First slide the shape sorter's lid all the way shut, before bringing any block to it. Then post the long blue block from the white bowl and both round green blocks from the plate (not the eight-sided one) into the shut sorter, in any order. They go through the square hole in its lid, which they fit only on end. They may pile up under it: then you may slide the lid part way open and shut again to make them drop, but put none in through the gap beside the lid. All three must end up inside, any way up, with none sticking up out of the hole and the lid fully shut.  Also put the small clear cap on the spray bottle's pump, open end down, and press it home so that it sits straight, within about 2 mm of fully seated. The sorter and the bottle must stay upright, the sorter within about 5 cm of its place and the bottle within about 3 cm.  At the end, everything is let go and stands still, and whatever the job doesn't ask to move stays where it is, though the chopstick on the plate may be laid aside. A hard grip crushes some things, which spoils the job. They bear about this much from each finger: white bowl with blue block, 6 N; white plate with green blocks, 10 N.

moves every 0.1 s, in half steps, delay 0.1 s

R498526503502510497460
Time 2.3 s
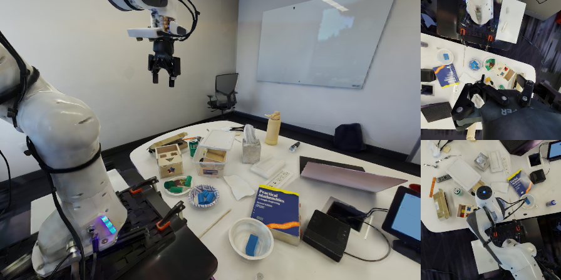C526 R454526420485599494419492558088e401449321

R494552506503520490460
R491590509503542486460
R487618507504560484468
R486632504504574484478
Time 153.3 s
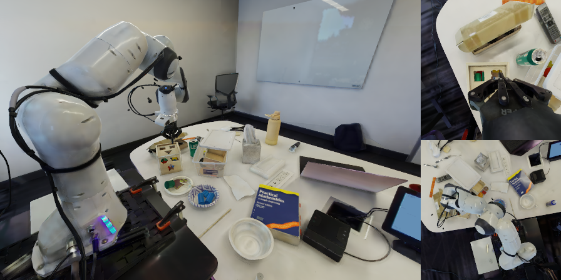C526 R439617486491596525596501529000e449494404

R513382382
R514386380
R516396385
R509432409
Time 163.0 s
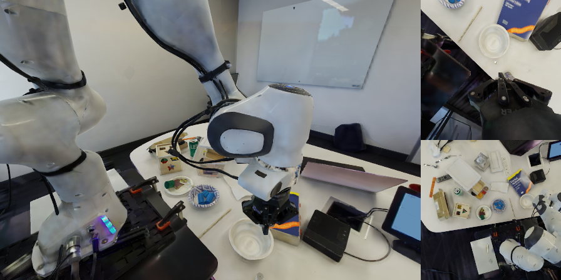C526 R532601322499600500600501494000e451454334

R503564495500504500540
R508616493500508500540
R513658489500512500540
R516682488501514498536
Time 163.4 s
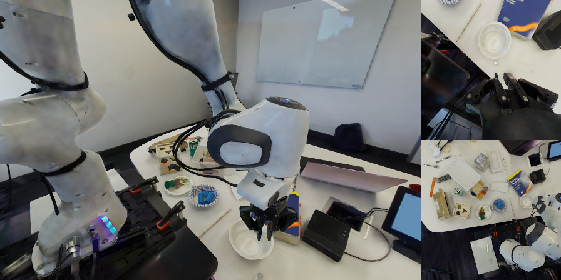C526 R532609322499600500600501492027e457458333

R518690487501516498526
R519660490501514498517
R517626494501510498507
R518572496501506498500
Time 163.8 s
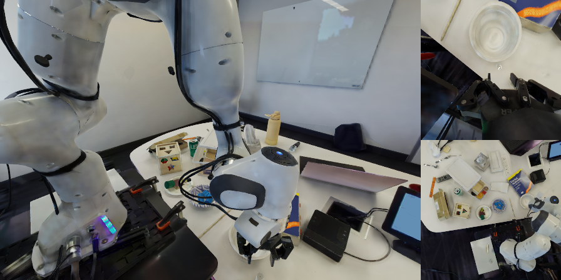C526 R532634320499600499599501487058e475472331

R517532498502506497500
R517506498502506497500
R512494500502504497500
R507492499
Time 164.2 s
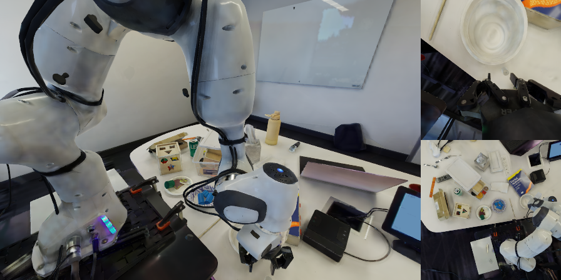C526 R534642320498600499599501486058e481479331

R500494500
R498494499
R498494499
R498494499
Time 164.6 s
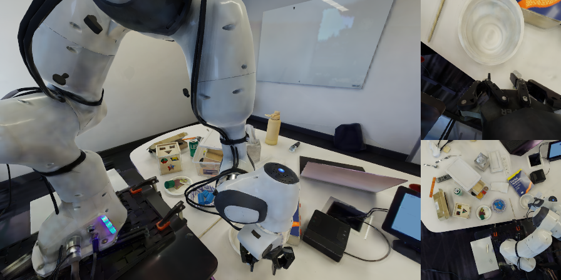C526 R535642320499600500599501484058e481479330

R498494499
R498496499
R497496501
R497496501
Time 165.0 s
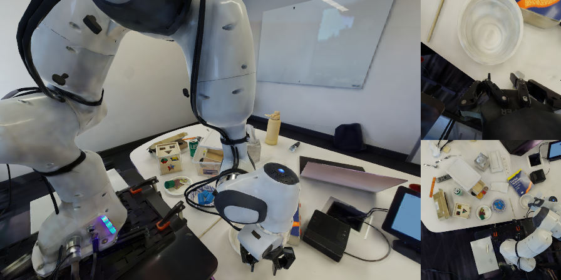C526 R535641320500600500599500484058e481479330

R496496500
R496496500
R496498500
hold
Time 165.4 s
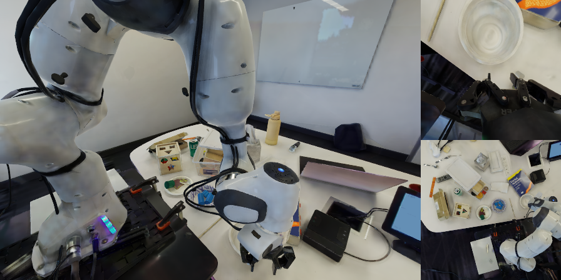C526 R535641320500600500599500485058e481479330

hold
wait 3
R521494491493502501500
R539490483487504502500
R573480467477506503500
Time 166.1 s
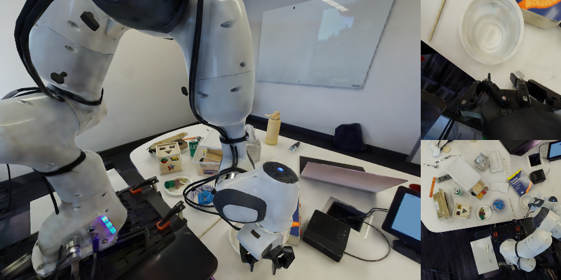C526 R535640319500600499599500485058e481478331

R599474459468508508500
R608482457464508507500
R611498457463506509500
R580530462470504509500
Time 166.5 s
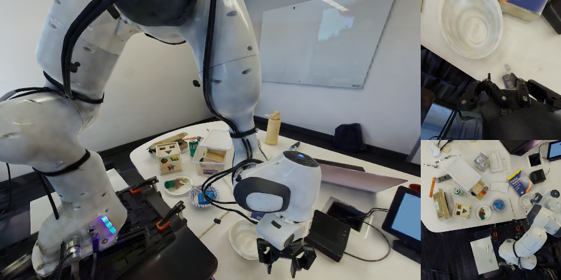C526 R547635315499599488598499482058e482479340

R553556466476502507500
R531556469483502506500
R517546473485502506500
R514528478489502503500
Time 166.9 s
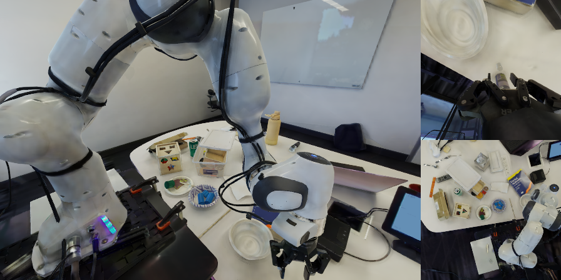C526 R553638313497598481598500481058e485485346

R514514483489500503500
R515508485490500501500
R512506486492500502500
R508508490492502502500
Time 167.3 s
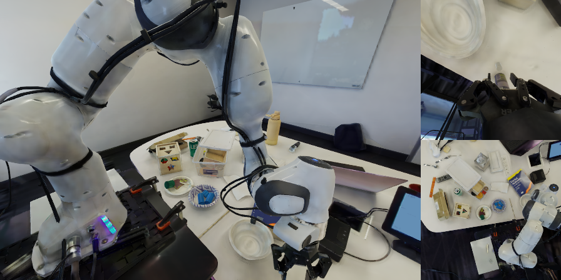C526 R554640311496598479598500481058e487488346

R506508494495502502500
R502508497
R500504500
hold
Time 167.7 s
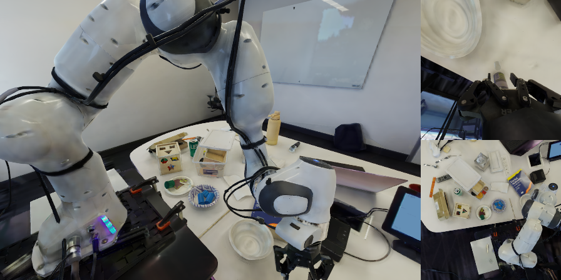C526 R555641310495597476598500480058e487489347

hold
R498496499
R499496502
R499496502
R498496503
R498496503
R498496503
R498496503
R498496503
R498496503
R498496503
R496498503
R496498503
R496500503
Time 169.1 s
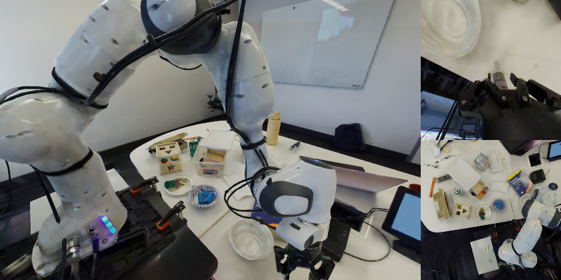C526 R556641310495597476598500480058e488490347

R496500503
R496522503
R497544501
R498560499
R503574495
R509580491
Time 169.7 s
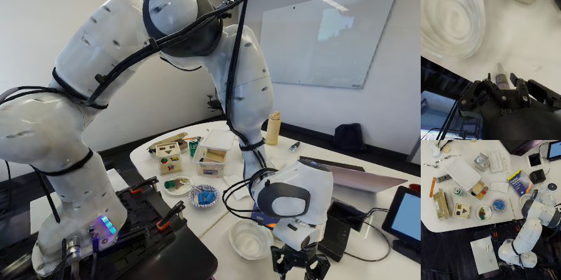C526 R553644311494597476598502480058e488491347

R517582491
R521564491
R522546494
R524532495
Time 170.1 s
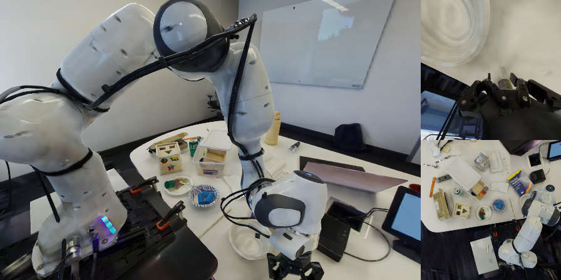C526 R552652311493597476598503481058e491497347

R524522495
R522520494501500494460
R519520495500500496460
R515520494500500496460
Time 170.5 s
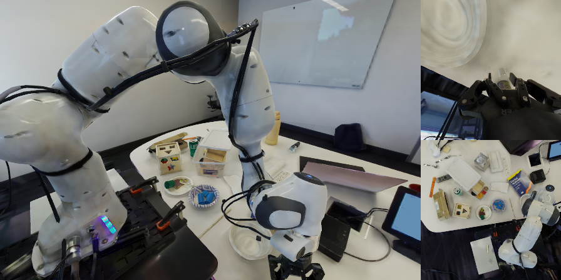C526 R553653311494597476598502481050e491498347

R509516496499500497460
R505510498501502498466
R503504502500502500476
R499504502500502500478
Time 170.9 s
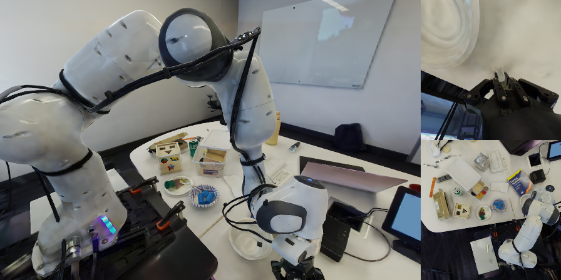C526 R555655310495597476598500481023e492500347

R496504503502500501478
R496504503502500501478
R496504503
R496504503
R496504503
R495504502
R495504502
R495504502
R495504502
R495504502
R495504502
R495504502
R506480517
R516458534
R524418543
R525380546
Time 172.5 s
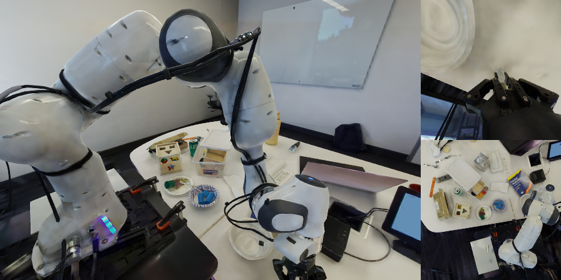C526 R557654312497597477598499481023e492499347

R509336525
R492306498
R468290471497502505490
R450288454499500506490
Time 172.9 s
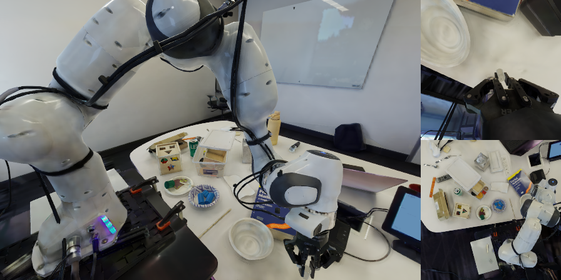C526 R564636315498597477598497480023e487489348

R435294441499498506490
R429300435501496507490
R422364422501496507490
R420426414501494507490
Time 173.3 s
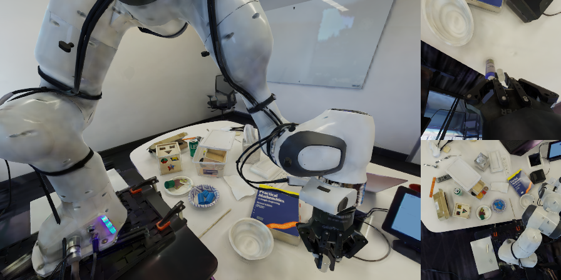C526 R563611307498597476598497478023e476473345

R429494435501494507490
R443538459500494509490
R462536486499494506490
R478524502498492503490
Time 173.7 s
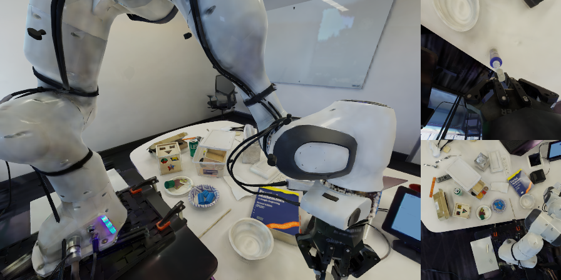C526 R556604295496597477597499477023e471467340

R487506507499492502490
R488496505499494502490
R487490502
R488490500
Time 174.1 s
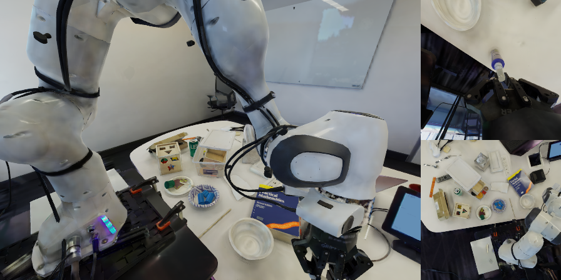C526 R554608295495597477598500479023e473469340

R488490500
R488490500
R490490501
R492490502
R495492502
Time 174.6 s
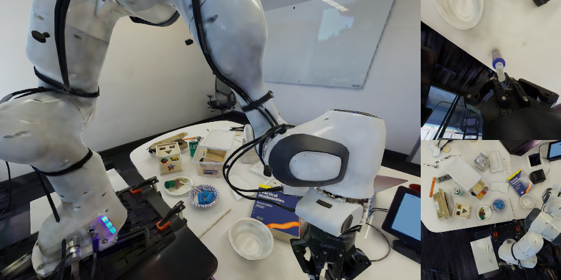C526 R553607295495597476598500480023e472468340

R496496500
hold
hold
hold
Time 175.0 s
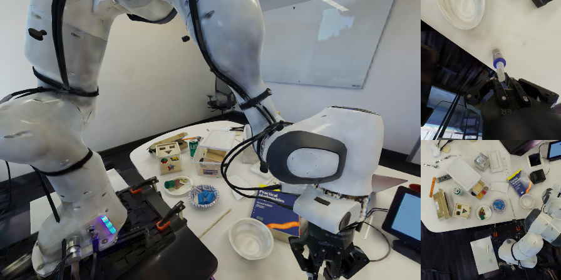C526 R553606296495597476598500481023e471467340

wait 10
R514504492
R522508485
R522508485
R517510489
R511508492
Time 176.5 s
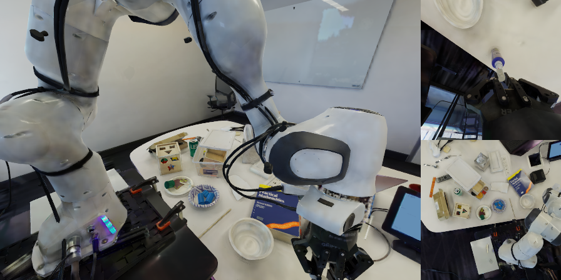C526 R554607294496597476598500481023e472468340

R507506495
R506504497
R506504497
R504504497
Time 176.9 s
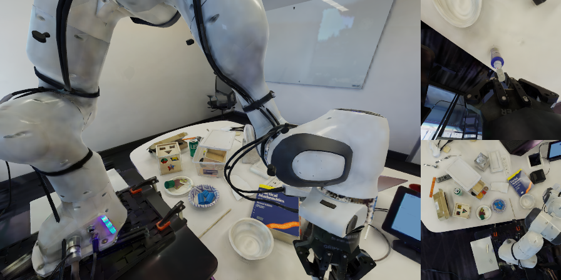C526 R555607294496597475598500481023e473469340

R503504499
R503504504
R501502507
R501502507
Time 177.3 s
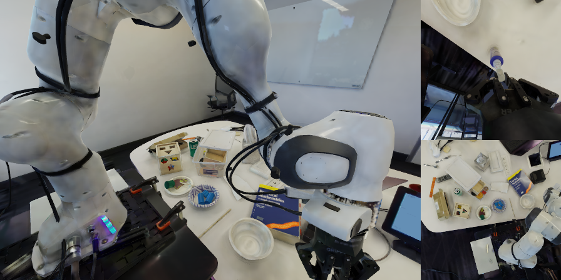C526 R555607293495597475598500481023e473469340

R500500504
hold
hold
hold
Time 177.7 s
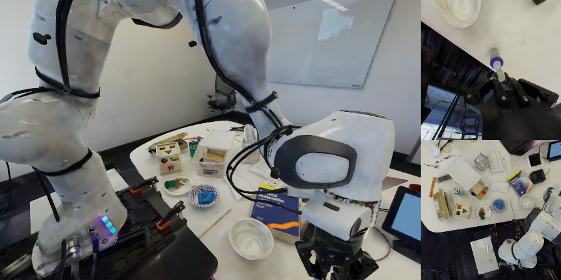C526 R555608294495597476598500481023e473470340

R497500501
R495502504
R495504504
R496506503
R495506502
R495504502
R496504500
R497502501
R497502501
R497502501
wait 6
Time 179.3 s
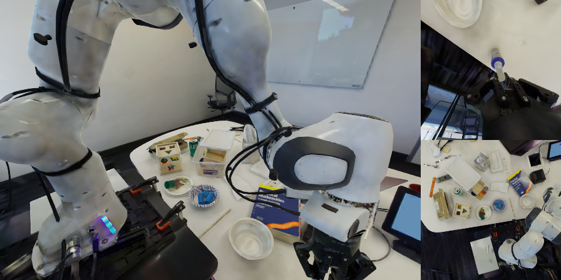C526 R555608294494597476598501480023e474470340

R503504502
R504510500
R504512500
R504518500
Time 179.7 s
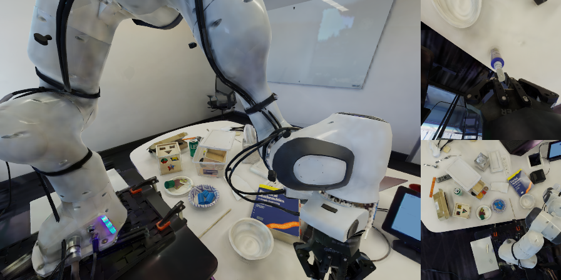C526 R555609294495597476598501481023e474470340

R505520498
R505520498
R504520497
R504520497
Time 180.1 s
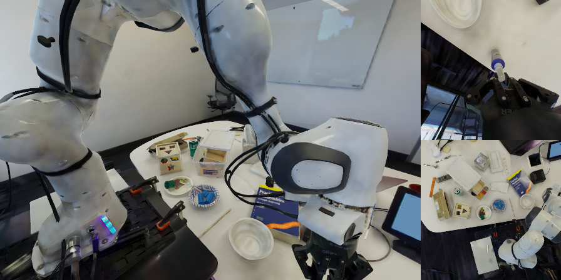C526 R555611294495597476598501481023e475471340

R504518497
R504520497
R504520497
R503518499
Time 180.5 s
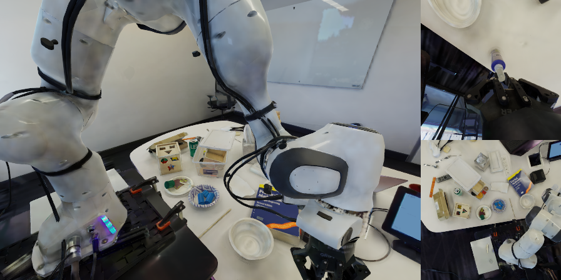C526 R554613294495597476598500481023e476472340

R504520500
R504522500
R504522500
R503524499
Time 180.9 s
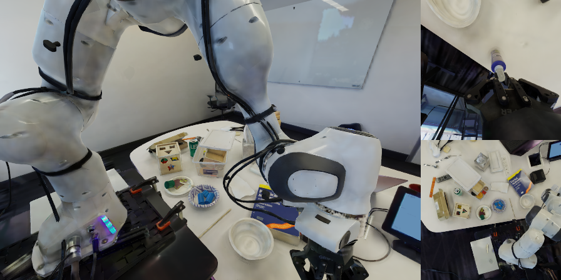C526 R555615294496597476598500481023e477473340

R503524499
R500500500
R500500500500500500490
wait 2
R500500500500500500520
R500500500500500500520
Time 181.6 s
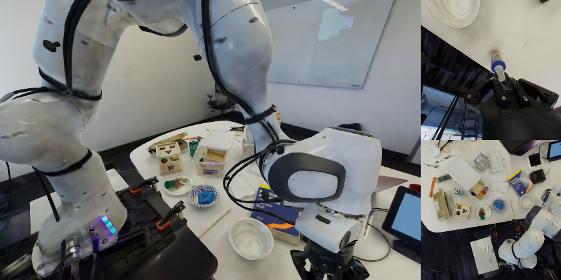C526 R555615294496597476598499481023e477473340

R500496500500500500520
R500492500500500500511
R500456500
R500420500
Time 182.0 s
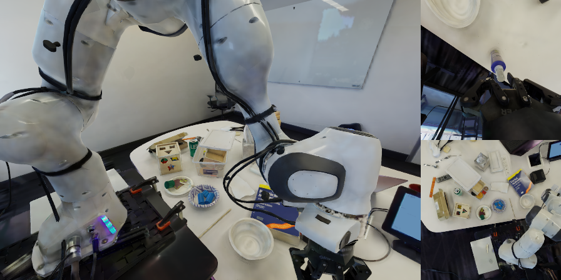C526 R555615294496597476598499481042e476472340

R498392499
R492376498
R487402499
R482438499497498505500
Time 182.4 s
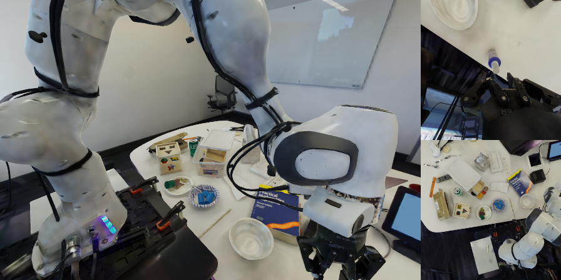C526 R557605294498597477598498480041e472468339

R478470499497496505500
R479488497496496507500
R482492495494496506500
R487490495494496506500
